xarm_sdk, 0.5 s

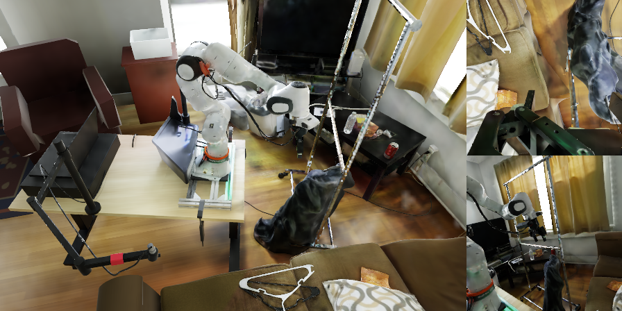R 402 -109 603, 14 -13 -98, 7 99 -12, 84. Camera 138 -1131 1560, -4 72 -70, 100 5 0
arm.set_servo_cartesian([401.6, -109.2, 603.3, -173.2, 8.7, 176.9])
arm.set_gripper_position(850)

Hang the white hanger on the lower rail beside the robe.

arm.set_servo_cartesian([444.5, -165.2, 570.7, -182.5, 8.7, 178.7])
